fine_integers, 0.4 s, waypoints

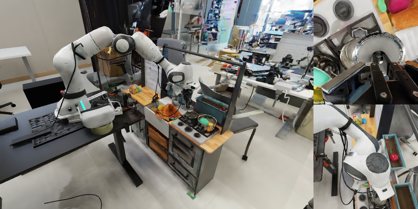R 690 -338 233, 11 -6 -99, 42 91 -1, 16. Camera -124 -1055 890, 50 69 -52, 81 -59 0
68984,-33807,23268,6552,29445,-502,1595

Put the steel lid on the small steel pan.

69768,-37633,21639,6588,29300,-466,8
